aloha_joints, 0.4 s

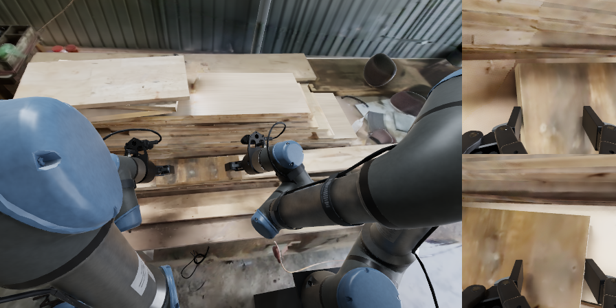R joints -49 -109 -142 13 91 32, 451 -81 120, 38 36 -85, 21 -93 -30, 62. L joints -73 -102 -149 2 65 12, 447 186 118, 43 -31 -85, -8 -95 30, 62. Camera 25 43 849, 55 -13 -82, -10 -99 9
[-1.279, -1.777, -2.603, 0.039, 1.140, 0.201, 0.71, -0.859, -1.902, -2.484, 0.229, 1.592, 0.560, 0.71]

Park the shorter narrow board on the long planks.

[-1.247, -1.750, -2.603, -0.002, 1.121, 0.236, 0.70, -0.881, -1.879, -2.491, 0.219, 1.609, 0.541, 0.70]
